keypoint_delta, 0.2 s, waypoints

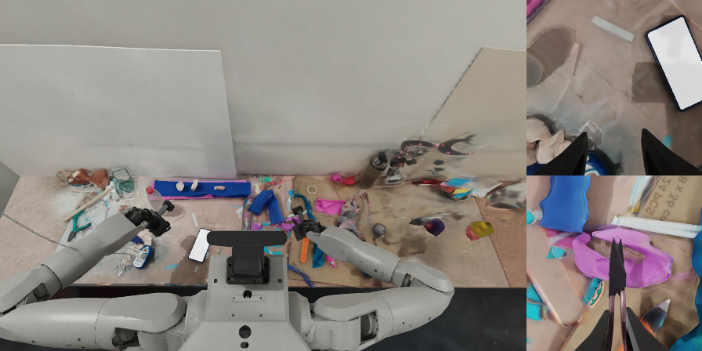R 172 1357 547, -19 89 42, 92 1 40, 13. L -417 1267 522, 22 94 25, 74 0 -67, 42. Camera 1436, 0 85 52, 100 -1 0

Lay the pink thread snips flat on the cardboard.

R532497500518500514511500503 L500500500503500497497500503
